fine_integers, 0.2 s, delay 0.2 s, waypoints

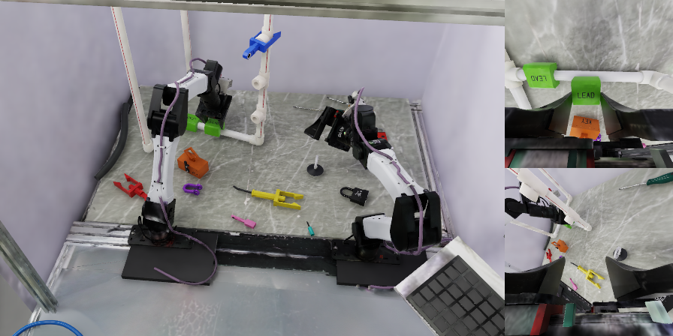R 273 -151 226, 77 54 -35, 27 -77 -58, 87. L 467 210 76, 40 -9 -91, -25 -97 -1, 56. Camera -740 -45 1165, 67 7 -74, 9 -100 -1
27283,-15112,22599,-21395,609,-11881,8700,46651,20958,7629,30050,-3818,6451,5597

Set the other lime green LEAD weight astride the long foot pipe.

27288,-15102,22636,-21385,602,-11890,8700,48723,21026,8723,29430,-4082,7912,1441
